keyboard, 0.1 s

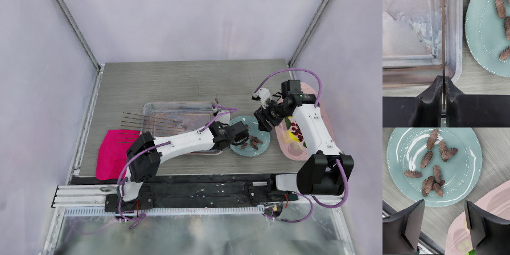R 302 792 442, -37 87 32, 66 1 75, 59. L 103 834 372, 4 82 57, 100 -3 -4, 2. Camera 941, -1 88 47, 100 1 0

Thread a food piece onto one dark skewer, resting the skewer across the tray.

R> a1 r1 L> x2
